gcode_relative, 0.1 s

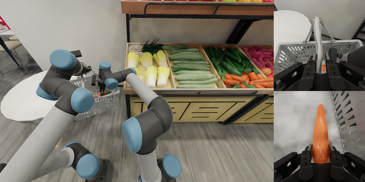R 496 262 166, -1 30 -95, 98 18 5, 33. L 434 306 428, 67 24 -71, 37 -93 4, 17. Camera -102 -26 827, 69 -2 -72, -1 -100 2

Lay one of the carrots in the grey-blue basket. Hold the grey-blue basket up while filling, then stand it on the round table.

T1 G91 G1 X0.0 Y0.0 Z-0.9 A0.0 B0.0 C0.0 S0.2
T2 G91 G1 X0.0 Y0.0 Z0.0 A0.0 B0.0 C0.0 S0.1
